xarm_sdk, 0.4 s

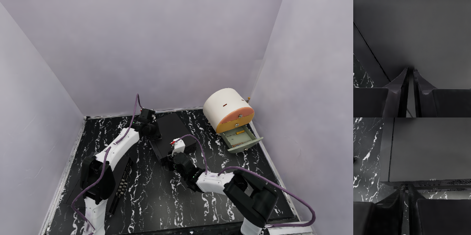R 359 4 85, 81 46 -37, 40 -89 -23, 4. L 483 50 108, 53 -27 -81, 2 -94 33, 7. Camera -48 -33 873, 65 -2 -76, -7 -100 -3
right.set_servo_cartesian([359.4, 4.2, 85.0, -147.9, -64.4, -5.5])
right.set_gripper_position(38)
left.set_servo_cartesian([483.5, 49.8, 108.2, 157.6, -29.4, 12.6])
left.set_gripper_position(72)

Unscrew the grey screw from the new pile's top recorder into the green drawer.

right.set_servo_cartesian([357.1, 1.1, 85.2, -210.0, -65.2, 50.0])
right.set_gripper_position(0)
left.set_servo_cartesian([480.1, 48.6, 103.3, 158.2, -28.4, 11.9])
left.set_gripper_position(70)
